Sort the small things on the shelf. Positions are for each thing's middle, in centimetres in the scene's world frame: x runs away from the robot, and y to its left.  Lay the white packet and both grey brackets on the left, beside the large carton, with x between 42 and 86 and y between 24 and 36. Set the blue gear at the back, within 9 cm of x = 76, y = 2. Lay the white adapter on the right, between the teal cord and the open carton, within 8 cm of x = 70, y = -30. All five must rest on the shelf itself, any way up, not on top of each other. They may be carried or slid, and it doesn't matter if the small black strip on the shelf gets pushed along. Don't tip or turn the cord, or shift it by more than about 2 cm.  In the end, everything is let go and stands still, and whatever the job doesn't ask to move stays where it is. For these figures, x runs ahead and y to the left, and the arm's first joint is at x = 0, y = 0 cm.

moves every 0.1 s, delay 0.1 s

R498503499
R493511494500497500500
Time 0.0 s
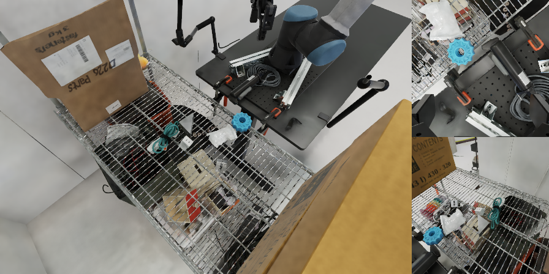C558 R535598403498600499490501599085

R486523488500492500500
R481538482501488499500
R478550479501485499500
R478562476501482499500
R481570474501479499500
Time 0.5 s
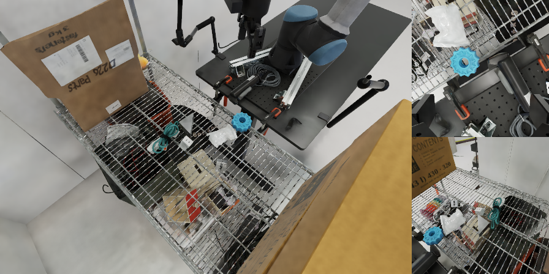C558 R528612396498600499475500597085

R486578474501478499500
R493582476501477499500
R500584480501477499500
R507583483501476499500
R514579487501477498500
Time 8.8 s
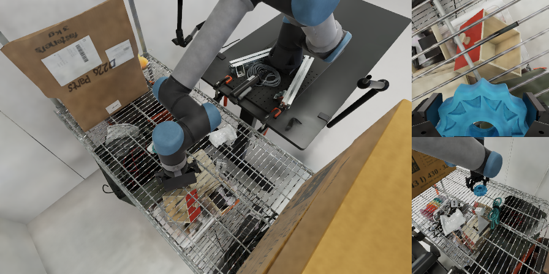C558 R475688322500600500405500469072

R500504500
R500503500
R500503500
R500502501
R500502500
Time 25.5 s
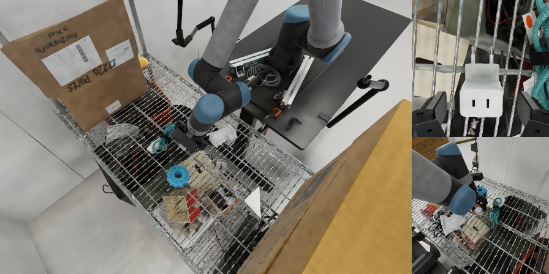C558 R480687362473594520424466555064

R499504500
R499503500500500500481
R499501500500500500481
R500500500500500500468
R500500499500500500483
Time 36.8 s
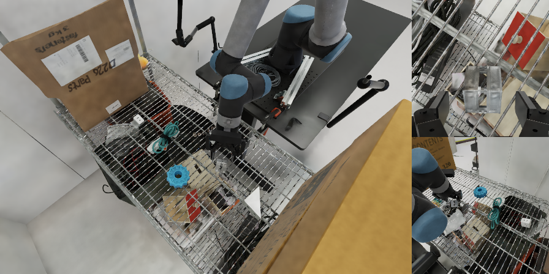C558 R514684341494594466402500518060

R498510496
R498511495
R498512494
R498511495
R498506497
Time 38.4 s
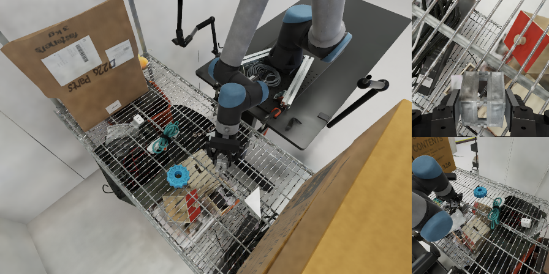C558 R513690339494594466402500517038

R500462500
R500453500
R500465500
R500484500
hold
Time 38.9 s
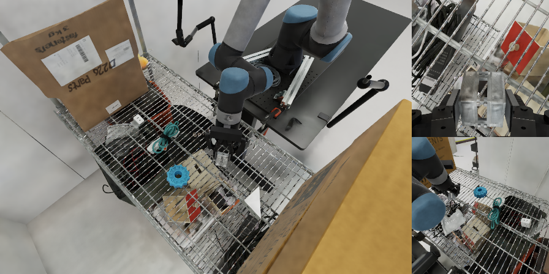C558 R513676339494594466402500517038

hold
R499501494500498500490
R497504477501491500490
R495508453501482500490
R496513430501473500490
R501516416501467500490
R508519411501464500490
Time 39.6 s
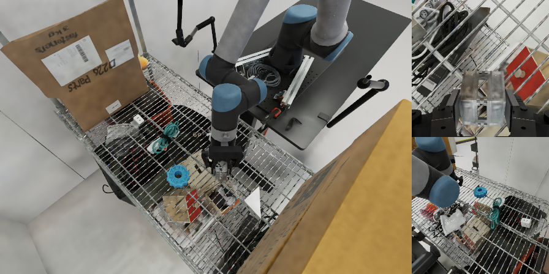C558 R511678321502594467400500494038

R515520413500465500490
R519520424499469499490
R520517439499475499490
R516512462500483499490
R509507483500492499490
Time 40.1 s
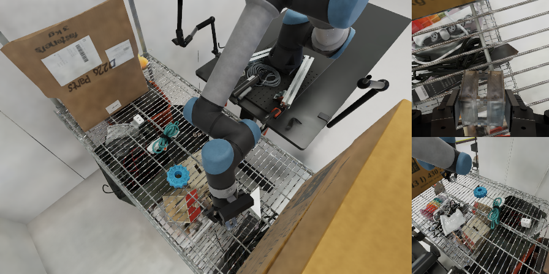C558 R517685287517594471414500449038

R504503496
R501502500
R501502500
R501502500
hold
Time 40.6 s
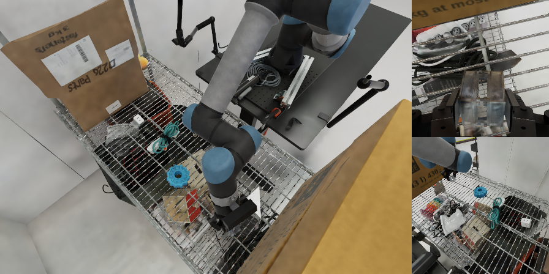C558 R519686285519594472416500445038

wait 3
R500502500
R500503500
R500504500
R500503500
R499503500
R499503500
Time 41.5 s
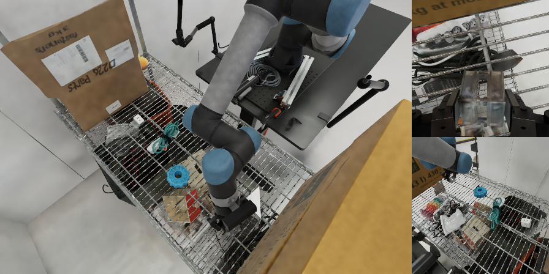C558 R519688285519594472416501445038

R500502500
R500502499
R499502500
R499503500
R499502500
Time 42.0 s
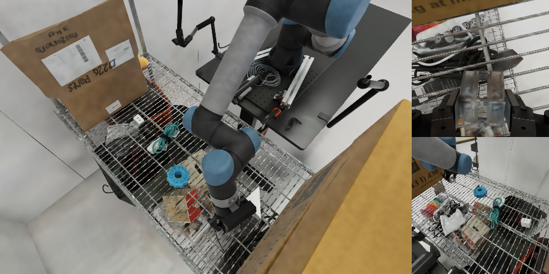C558 R519689285519594472416501445038

R500503500
R500503500
R500503500
R500502500
hold
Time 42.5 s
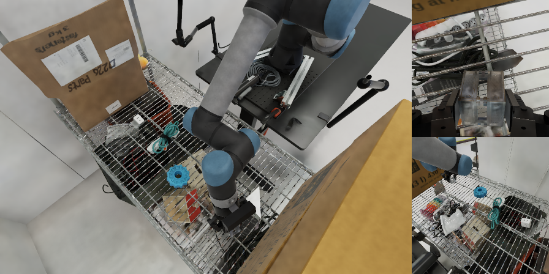C558 R519690285519594472416501445038

hold
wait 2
R500500501500500500522
R500499501500500500522
R500499501500500500522
R499498500500500501514
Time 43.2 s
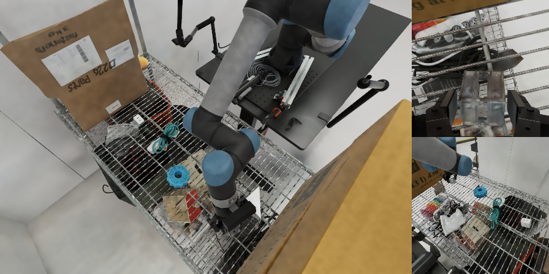C558 R519690285519594472416501445052

R496485504
R494471508
R494467509
R495473508
R496485504
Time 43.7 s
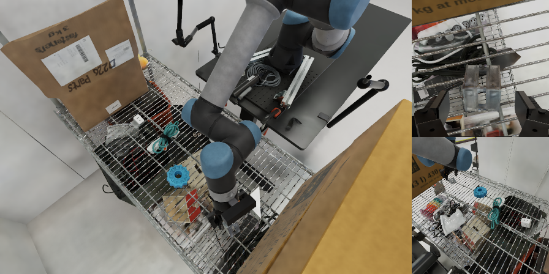C558 R517682287519594472416500445060

R498492503
R499497500
R499498500
R498497500
R499498500
R499498500
hold
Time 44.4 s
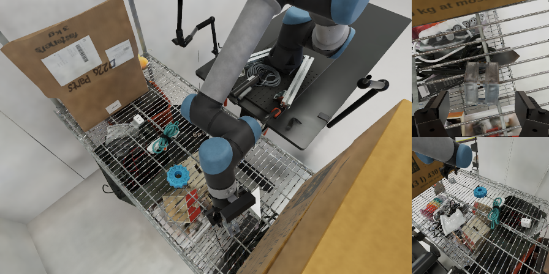C558 R517680288519594472416500445060

hold
R496499506
R487498523502501502500
R476498549504503504500
R467497575506504506500
R464497597507505507500
R467497613509505507500
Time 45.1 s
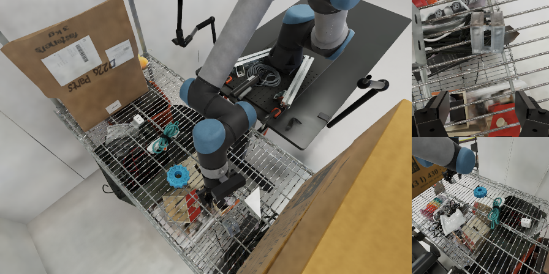C558 R508679307513596476415499448060

R476498623510505507500
R487499625511505506500
R499499621511504506500
R508500610511504504500
R514500594509503503500
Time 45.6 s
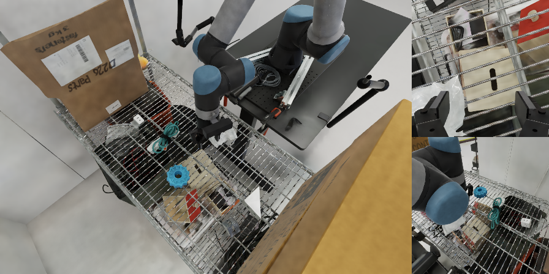C558 R502679360503600492411499454060

R515501572507503502500
R511500545505502502500
R505500520
R501500505
hold
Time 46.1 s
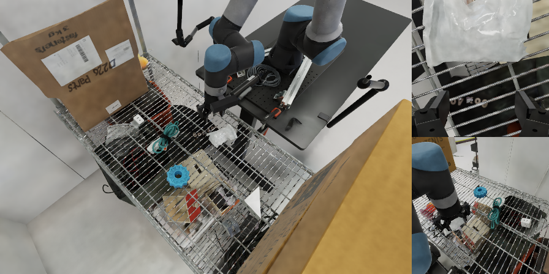C558 R506679385500600500410500457060

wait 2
R500507500
R500513499500499500500
R500512499
R501512500
R501514500
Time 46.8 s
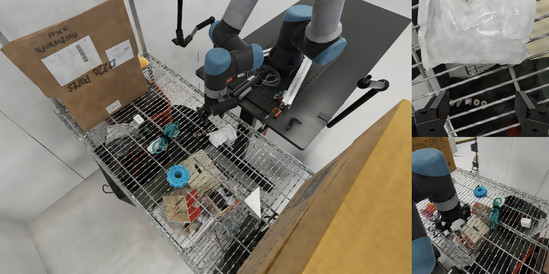C558 R506682384500600500410500456060

R501513500
R501513500
R501514500
R501514500
R501513500
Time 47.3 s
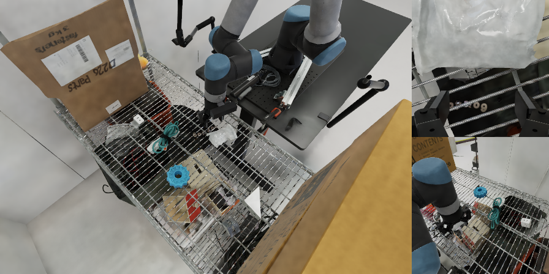C558 R506687384499600500410500456060

R501514500
R501513500
R501509500
R501504500
R503503498
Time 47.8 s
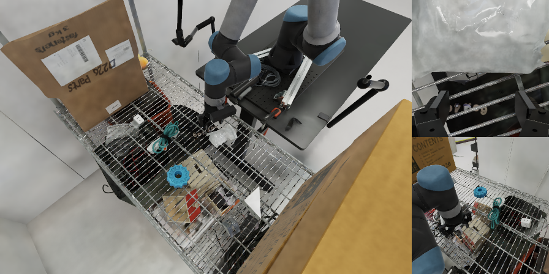C558 R506692384499600500410500456060

R504502495
R504502490500495499500
R503501486500491499500
R503501483500487499500
R503501485500489500500
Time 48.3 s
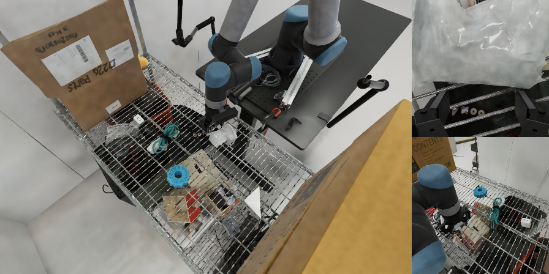C558 R507692381500600500413500450060

R503501485500488500500
R503501485500486500500
R503501484500485500500
R504501485500486500500
R506501484500487500500
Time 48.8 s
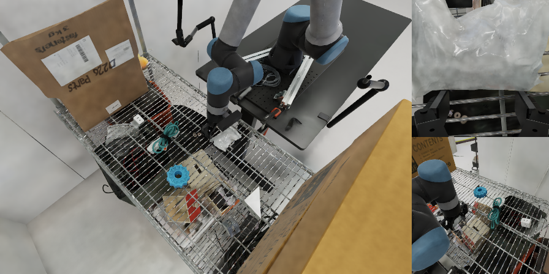C558 R509692375500600500425500434060

R507501484500486499500
R506501487500489499500
R507501489500494500500
R510501490
R513501488500499500500
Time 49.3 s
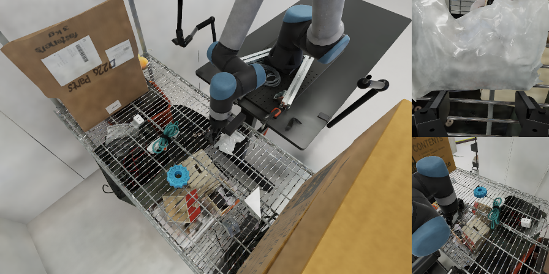C558 R511692369500600500436500423060

R514502489
R514502489500498499500
R514502489
R514501488
R513501489
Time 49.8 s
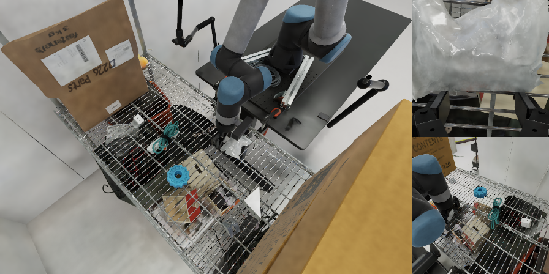C558 R517692364500600500437500422060

R513501489
R513501490
R514501489
R514502489
R514502488
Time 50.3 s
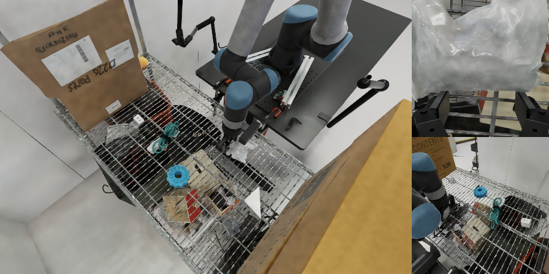C558 R522692360500600500437500422060

R514501488
R514501488
R512501490
R512501490
R513501490
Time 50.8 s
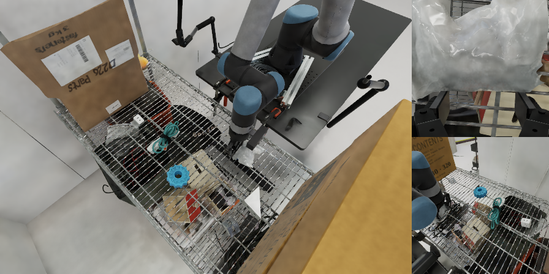C558 R528692355500600500437500422060

R515501488
R514502488
R514502488
R514502489
R514501489
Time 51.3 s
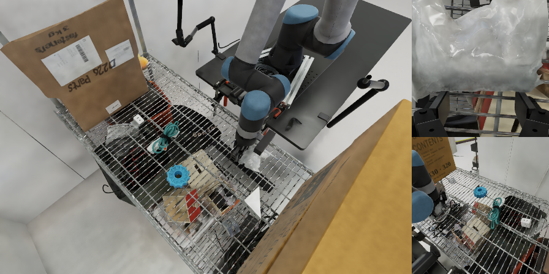C558 R534692351500600500437500422060

R513501490
R513501490
R513502490
R514502489
R514502489
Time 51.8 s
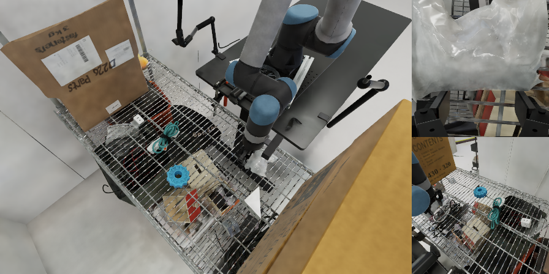C558 R539692346500600500437500422060

R514501489
R514501489
R513501490
R512502491
R509502493
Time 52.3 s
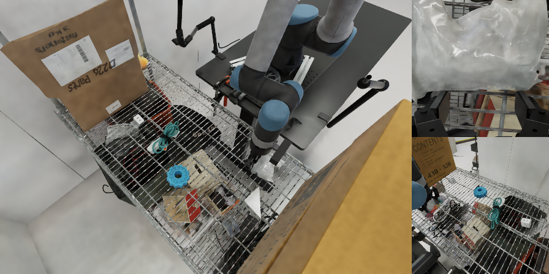C558 R545692342500600500437500422060

R508502494
R508501494
R508501494
R507501494
R506502495
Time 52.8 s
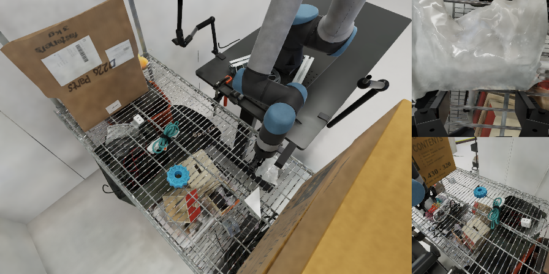C558 R548692340500600500437500422060

R506502495
R506502495
R506501496
R505501496
R505501497
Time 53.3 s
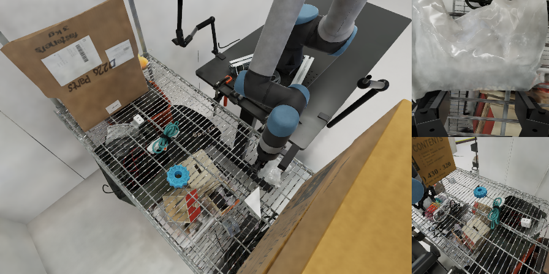C558 R550692338500600500437500422060

R504501496
R504501497
R503501497
R504501498
R503501497
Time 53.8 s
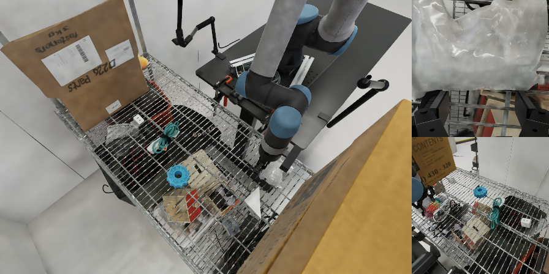C558 R551692337500600500437500422060

R504501497
R503501497
R504501498
R503502498
R503502497
